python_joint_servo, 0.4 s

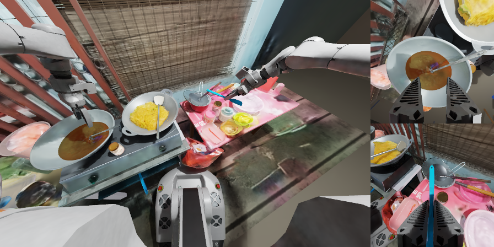R joints 40 -67 -103 -86 55 -34 43, 625 -275 142, 31 43 -85, 81 -58 0, 15. L joints -71 59 142 -84 -27 75 -70, 419 567 182, -23 26 -94, -52 -85 -10, 85. Base. Head 0 54. Camera 55 23 619, 60 -1 -80, -3 -100 -1
right.servo_j([0.706, -1.175, -1.790, -1.508, 0.953, -0.599, 0.753])
right.gripper.move(0.015)
left.servo_j([-1.237, 1.038, 2.475, -1.468, -0.471, 1.311, -1.225])
left.gripper.move(0.085)
base.move(0.000, 0.000, 0.000)
head.move(0.000, 0.938)

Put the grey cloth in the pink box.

right.gripper.move(0.009)
left.gripper.move(0.086)
base.move(0.000, 0.009, -0.040)
